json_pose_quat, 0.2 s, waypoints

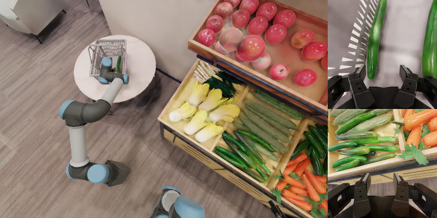R 415 -640 383, 56 36 -74, -5 -88 -47, 42. L 661 804 75, 9 44 -90, 71 -66 -25, 62. Camera 243 -92 1298, 30 20 -93, 56 -83 0
{"right": {"position": [0.415, -0.640, 0.383], "rotation": [0.222, -0.929, 0.095, -0.281], "gripper": 0.042}, "left": {"position": [0.661, 0.804, 0.075], "rotation": [0.189, -0.903, -0.364, -0.128], "gripper": 0.062}}

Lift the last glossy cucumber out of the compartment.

{"left": {"position": [0.666, 0.796, 0.090], "rotation": [0.198, -0.908, -0.346, -0.130]}}
